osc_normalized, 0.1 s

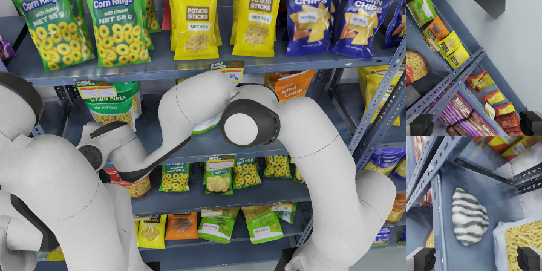R 398 399 75, 69 22 -69, 73 -14 67, 77. L 94 557 -30, 47 11 -88, -74 60 -32, 78. Camera -290 96 865, 67 -7 -74, -10 -99 0

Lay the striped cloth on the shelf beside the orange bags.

[0.012, 0.008, -0.003, 0.137, 0.065, -0.106, -0.99, 0.000, 0.000, 0.000, 0.000, 0.000, 0.000, -1.00]
